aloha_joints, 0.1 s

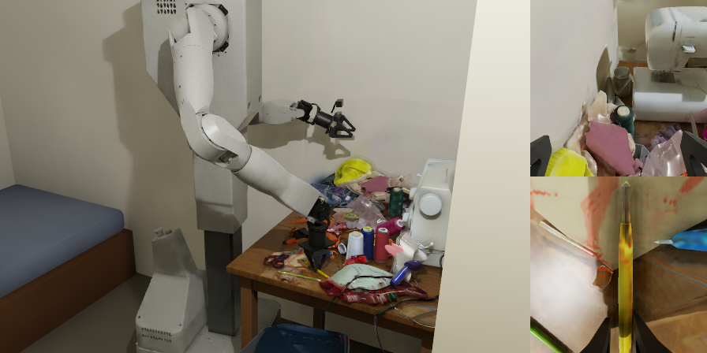R joints -34 -50 81 80 41 9 50, 444 -293 15, 1 1 -100, 64 77 2, 16. L joints -30 4 4 -126 3 27 0, 454 259 329, 94 3 -35, 2 -100 -2, 90. Torso joints -101. Base. Camera 745 -1813 894, -28 90 -34, 95 30 0
[-0.520, 0.061, 0.067, -2.200, 0.060, 0.469, 0.003, 1.00, -0.596, -0.867, 1.407, 1.393, 0.715, 0.149, 0.874, 0.18, -0.101, 0.000, 0.000, 0.000]

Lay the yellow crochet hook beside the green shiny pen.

[-0.520, 0.061, 0.067, -2.200, 0.060, 0.469, 0.003, 0.99, -0.596, -0.867, 1.407, 1.393, 0.715, 0.149, 0.874, 0.11, -0.101, 0.000, 0.000, 0.000]
